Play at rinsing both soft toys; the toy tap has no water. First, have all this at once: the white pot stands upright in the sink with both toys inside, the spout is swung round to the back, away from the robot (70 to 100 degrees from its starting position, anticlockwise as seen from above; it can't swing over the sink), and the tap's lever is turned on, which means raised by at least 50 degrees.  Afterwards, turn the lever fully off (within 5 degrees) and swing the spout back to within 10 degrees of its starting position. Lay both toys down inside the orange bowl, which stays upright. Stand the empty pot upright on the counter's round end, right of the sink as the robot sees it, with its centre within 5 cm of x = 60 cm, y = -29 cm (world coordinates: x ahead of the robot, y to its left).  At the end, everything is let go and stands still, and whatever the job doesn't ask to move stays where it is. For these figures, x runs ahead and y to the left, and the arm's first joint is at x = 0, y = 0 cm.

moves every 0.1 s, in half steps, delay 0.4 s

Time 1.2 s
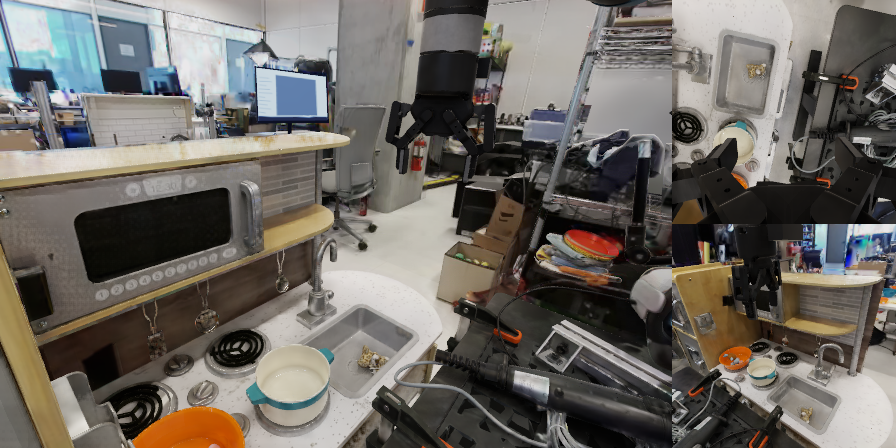C522 R536532374502600500584498446085

R478644556498562498500
R481646547498562496500
R485646539500560496500
R488644531500558496500
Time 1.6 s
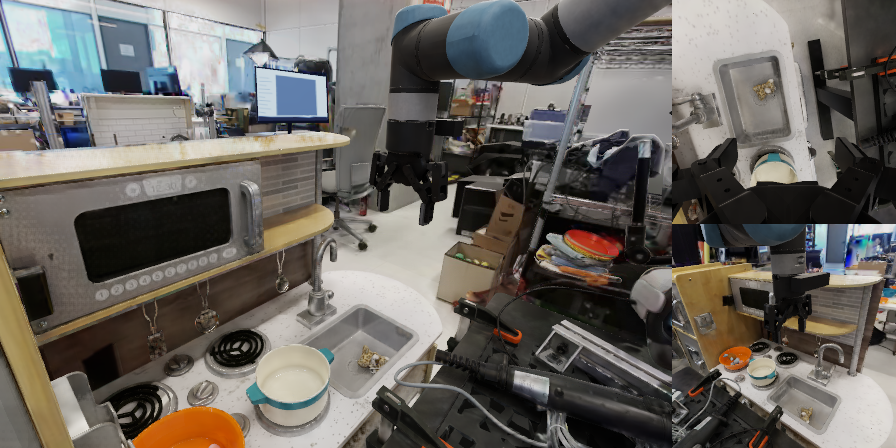C522 R530557389503600498554497416085

R492640523500556498500
R495636514498554496500
R499630508498550496500
R502620502498546496500
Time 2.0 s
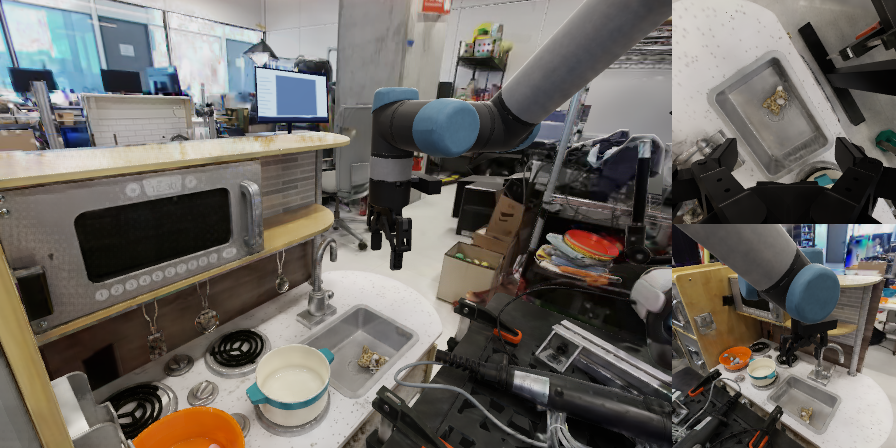C522 R527583397503600497520496402085

R504608498500540498500
R504596494500536498500
R503582492500530498500
R505566490500526498500
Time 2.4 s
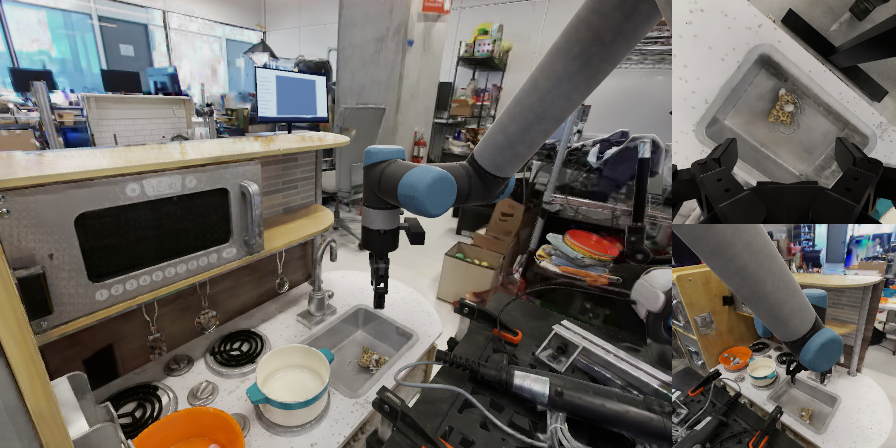C522 R526606400504600495488496401085

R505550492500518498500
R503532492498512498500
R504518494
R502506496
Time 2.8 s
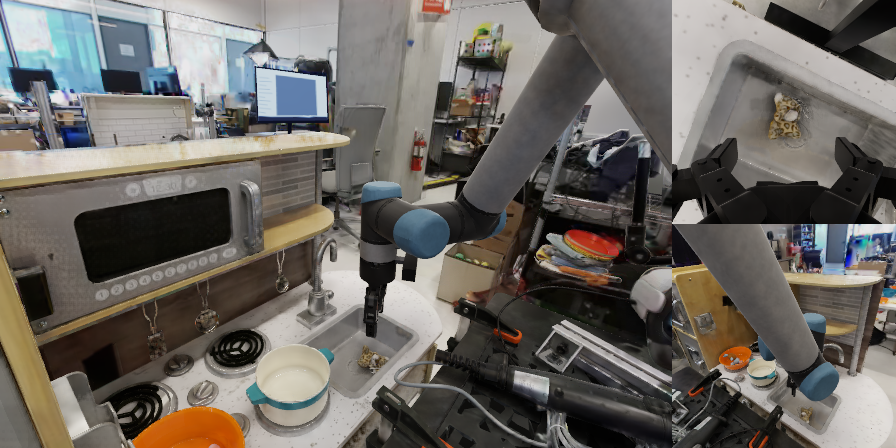C522 R526619399504600495470496405085

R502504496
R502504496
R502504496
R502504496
